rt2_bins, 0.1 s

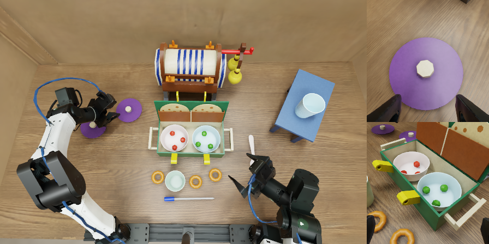R 225 -171 195, 62 65 -44, 74 -67 6, 92. L 472 316 95, 44 -50 -75, -78 -63 -4, 48. Camera 148 -5 869, 33 3 -94, 0 -100 -3

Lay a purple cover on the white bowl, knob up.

0 121 139 125 127 128 131 0 131 125 123 128 130 127 125
